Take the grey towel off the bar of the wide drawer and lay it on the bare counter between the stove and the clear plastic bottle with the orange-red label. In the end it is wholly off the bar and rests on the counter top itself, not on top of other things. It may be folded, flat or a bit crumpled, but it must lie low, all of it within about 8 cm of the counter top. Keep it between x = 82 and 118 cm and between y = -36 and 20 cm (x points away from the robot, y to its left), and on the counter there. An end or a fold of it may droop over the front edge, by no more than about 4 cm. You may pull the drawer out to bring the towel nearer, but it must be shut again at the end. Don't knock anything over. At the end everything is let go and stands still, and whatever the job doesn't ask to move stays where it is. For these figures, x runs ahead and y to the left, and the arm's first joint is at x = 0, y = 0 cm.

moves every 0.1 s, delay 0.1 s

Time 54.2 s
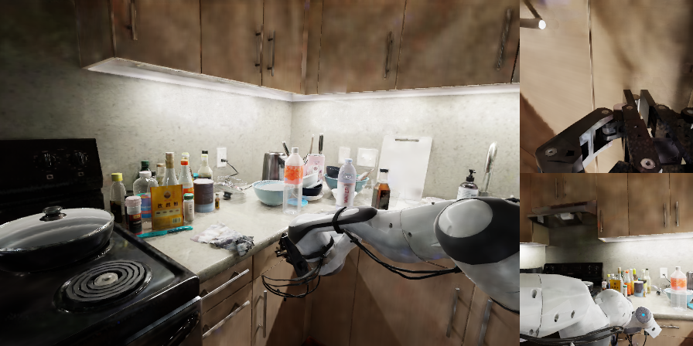C511 R521619475445554563459416536021e593546338

R501505492498499499509
R496513486497498498500
R489514483496497499500
R484516481497496499500
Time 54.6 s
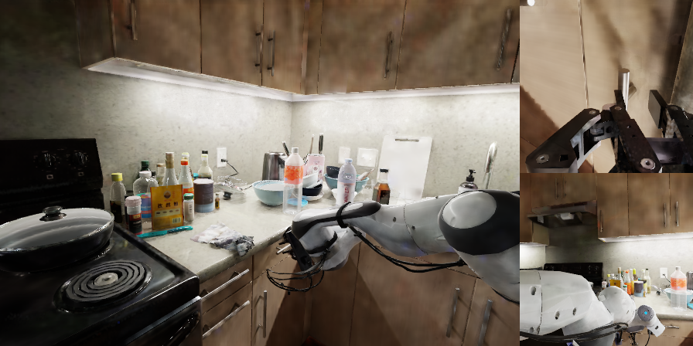C511 R525617478446554565460416536030e595544340

R484516483497497499500
R489515486498498499500
R495512492
R500508497
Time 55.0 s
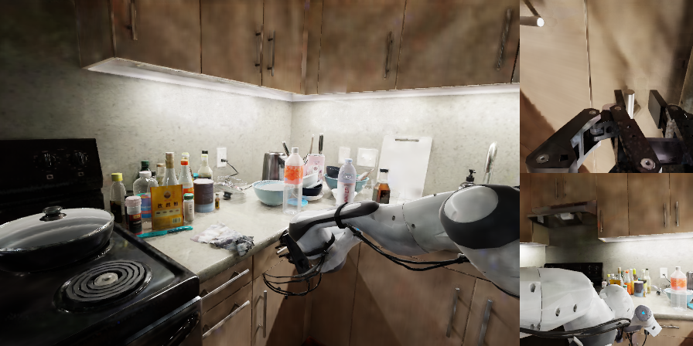C511 R520620473445556562458417537030e595543340

R502504501
R503501502
R503499502
R502498501
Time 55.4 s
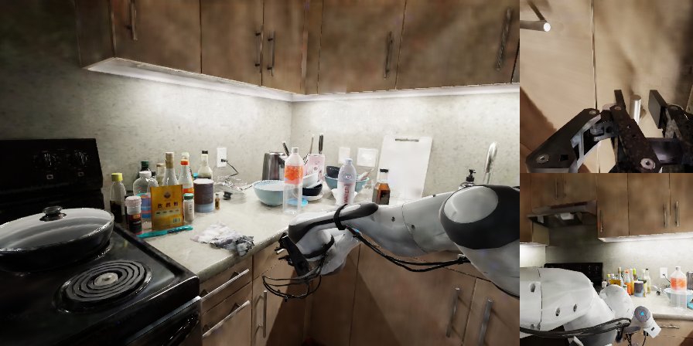C511 R521620473445556562458417537030e595543340

R502497500
R503496498
R504495496
R506492493
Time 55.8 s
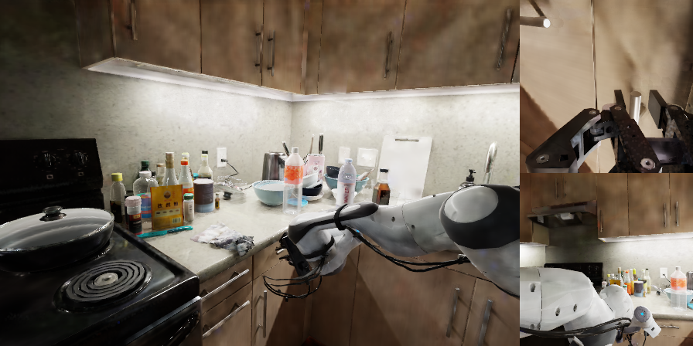C511 R522620473446556563457417537030e596542341

R507488490
R513481481
R518474473
R526464461498497501500
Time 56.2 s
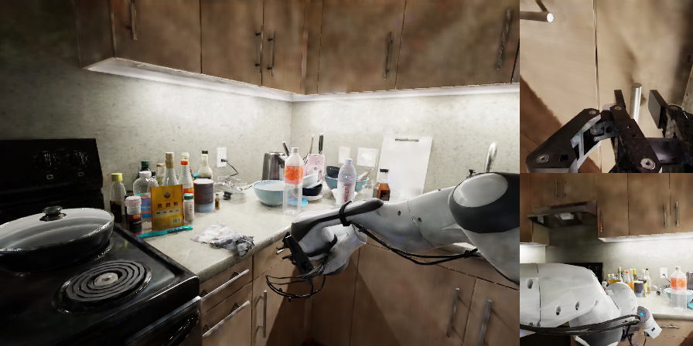C511 R526618471447555565458417537030e604536343

R532456452498496501500
R524463458498496500500
R513474465498495500500
R502486475499495500500
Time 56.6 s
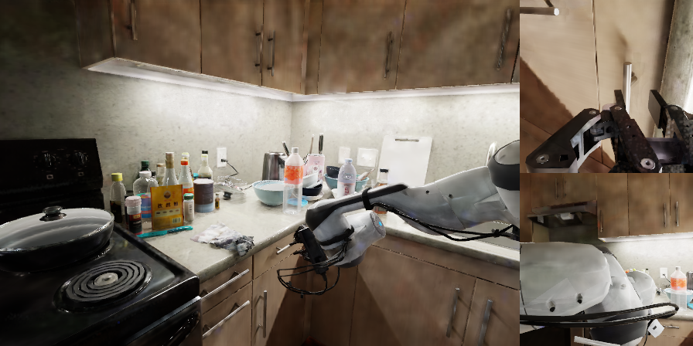C511 R535609463447556564459417538030e618525347

R495492483500497500500
R493493490
R493492495
R495490499
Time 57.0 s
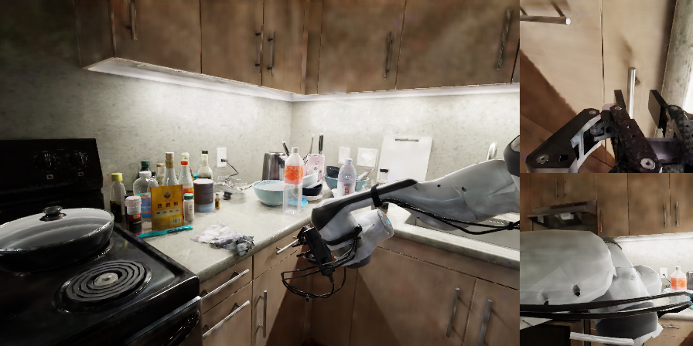C511 R534609458446557562458418538030e622521347

R498492502
R501495503
R502498502
hold
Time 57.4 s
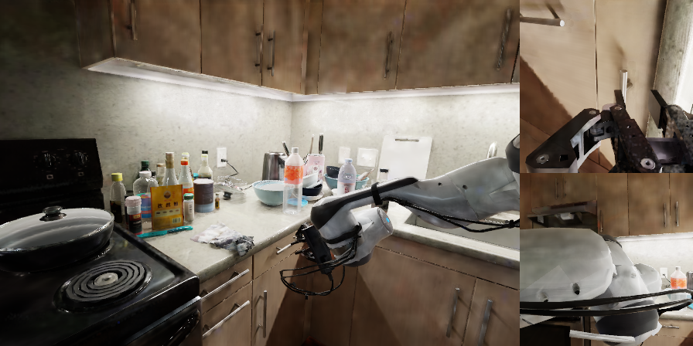C511 R534606459445556562457417537030e623520347

hold
R498502500
R498501500
R498501500
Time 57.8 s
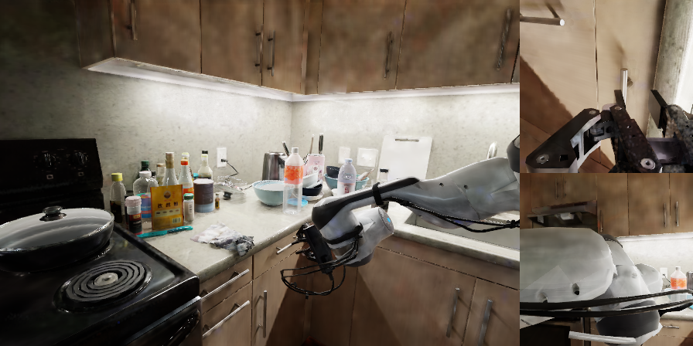C511 R534607459445556562458417537030e623520347

hold
hold
hold
hold
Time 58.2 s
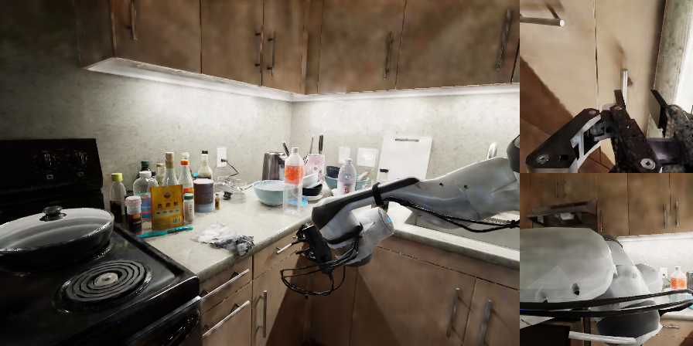C511 R534607459445556562458417537030e623520347

hold
hold
hold
hold
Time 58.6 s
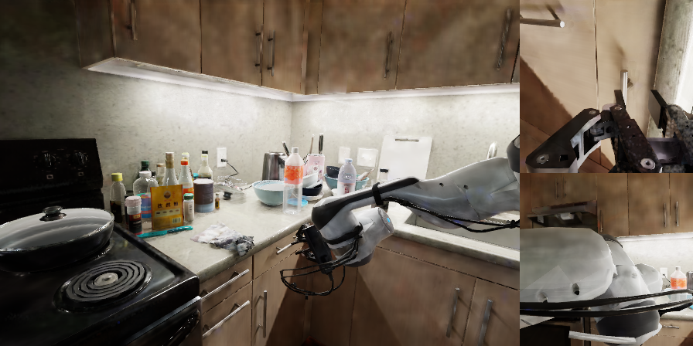C511 R534607459445556562458417537030e623520347

hold
R501501502
R501501502
R501501502
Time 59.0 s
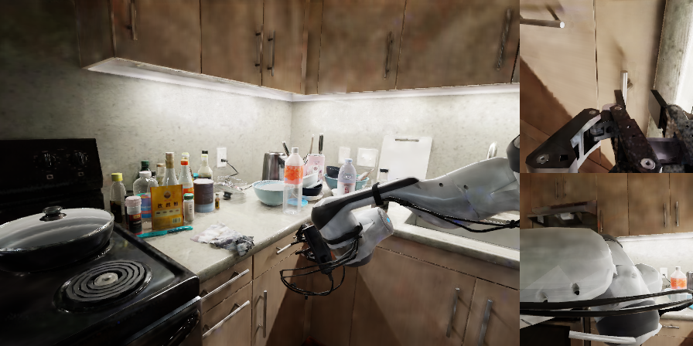C511 R534607458445556562458417537030e623520347

R501501502
R501501502
done
